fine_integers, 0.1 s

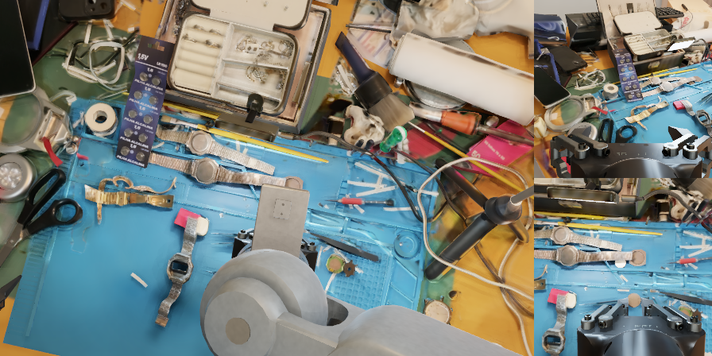R 439 16 53, 30 5 -95, 17 -99 0, 18. L 306 324 124, 79 -24 -57, -29 -96 0, 103. Camera 355 0 770, 21 7 -98, 34 -94 0
43927,1582,5331,-30645,-2599,-4851,1773,30624,32435,12440,26431,-3842,13798,10320

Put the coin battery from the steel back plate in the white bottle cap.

40531,1275,5850,-30154,-4863,-4773,1054,30624,32435,12440,26431,-3842,13798,10320
